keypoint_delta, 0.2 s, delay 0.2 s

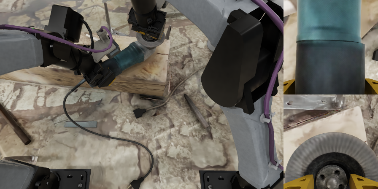R 20 396 394, 14 95 29, 91 0 -42, 30. L -126 457 294, 40 87 29, 60 -1 -80, 61. Camera 638, -2 91 41, 100 2 0

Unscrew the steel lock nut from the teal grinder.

R506502497514499490462498522 L500500500475500533525500467
